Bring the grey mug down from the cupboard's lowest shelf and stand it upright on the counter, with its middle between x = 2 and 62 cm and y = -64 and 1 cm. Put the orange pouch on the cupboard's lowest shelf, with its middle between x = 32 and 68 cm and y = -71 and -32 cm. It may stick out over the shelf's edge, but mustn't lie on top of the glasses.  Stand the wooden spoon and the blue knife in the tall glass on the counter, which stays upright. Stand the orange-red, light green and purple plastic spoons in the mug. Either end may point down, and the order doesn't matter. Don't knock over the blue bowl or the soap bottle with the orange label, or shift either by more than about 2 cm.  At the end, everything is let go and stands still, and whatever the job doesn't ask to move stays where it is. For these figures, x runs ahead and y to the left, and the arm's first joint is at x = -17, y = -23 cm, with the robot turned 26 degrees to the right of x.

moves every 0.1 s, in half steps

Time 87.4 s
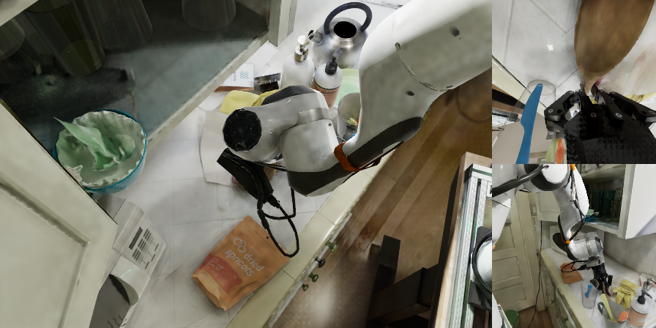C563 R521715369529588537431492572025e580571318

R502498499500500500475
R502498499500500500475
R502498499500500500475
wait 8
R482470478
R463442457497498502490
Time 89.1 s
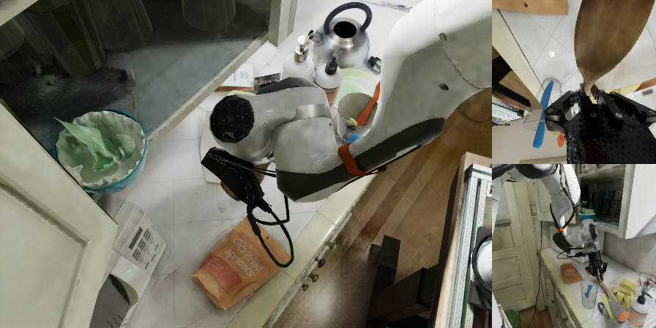C563 R513698357522593531429493570024e589563312

R540356462468480528490
R554362477464480533490
R557374487462480534490
R555384491462480534490
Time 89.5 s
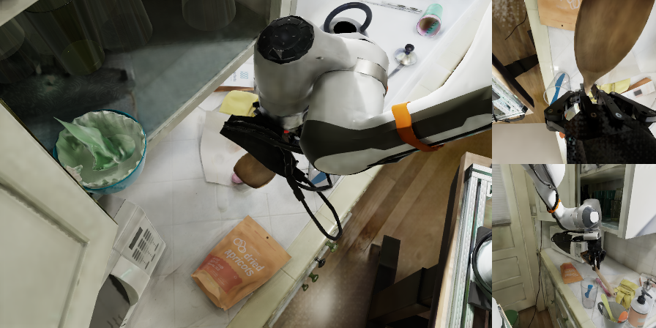C563 R519677352507599511424498564024e608552303

R550392491463480536490
R548398495464482533490
R551404496463482531490
R552406497462484530490
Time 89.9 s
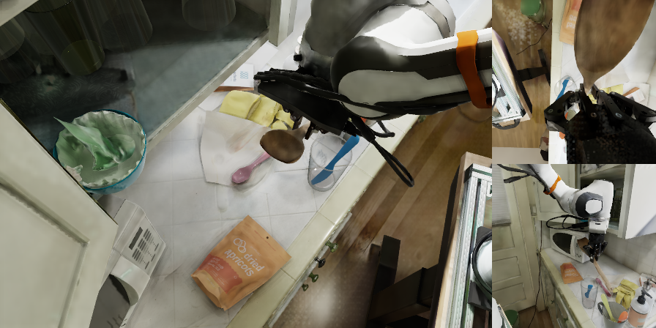C563 R525661350490599490418497557024e623549295

R552410497462484530490
R549414497460486531490
R547418498460488531490
R546422499459488529490
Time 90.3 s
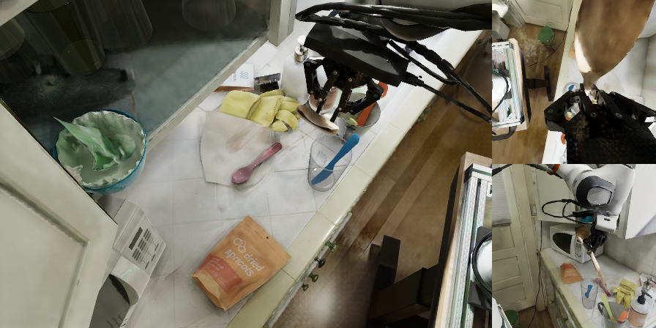C563 R532648347476591467414496551024e632549292

R540432502458490527490
R537442504457490525490
R528460509457492521490
R523478515457494518490
